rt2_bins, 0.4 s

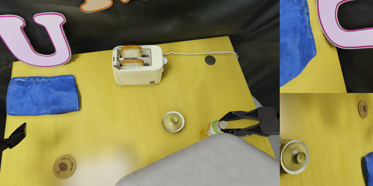R 250 -270 206, 16 77 -61, 98 -20 0, 28. L 380 446 235, 75 -31 -58, -38 -93 0, 92. Camera 152 44 880, 37 -6 -93, -15 -99 0

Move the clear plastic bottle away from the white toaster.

0 128 128 117 128 128 128 186 128 128 128 128 128 128 0
